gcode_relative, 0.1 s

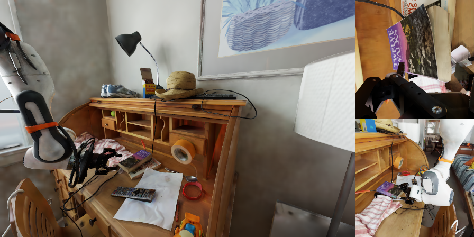R 579 36 62, 89 -25 -40, -38 10 -92, 72. Camera 318 -598 435, 77 61 -19, 62 -79 1

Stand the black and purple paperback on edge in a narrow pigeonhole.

G91 G1 X3.7 Y-1.0 Z-0.1 A0.0 B0.0 C0.0 S71.8
